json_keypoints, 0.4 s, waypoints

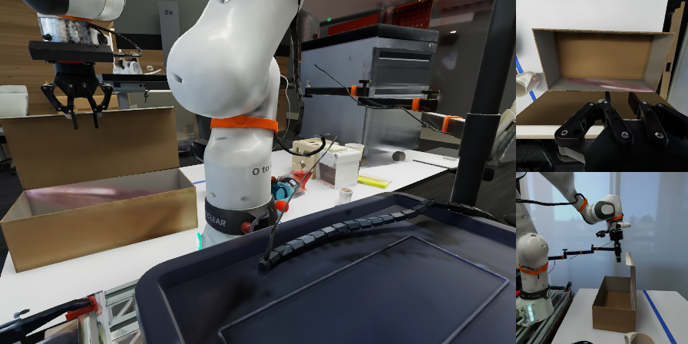R 395 189 291, 13 -1 -99, 8 100 0, 38. Camera -372 213 376, 79 -54 -31, -56 -83 0
{"arm": {"points": [379.4, 190.8, 410.3, 393.0, 160.4, 291.4, 397.8, 218.2, 291.4]}}

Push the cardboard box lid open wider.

{"arm": {"points": [424.9, 187.3, 412.1, 438.9, 156.4, 293.5, 444.3, 213.6, 293.2]}}
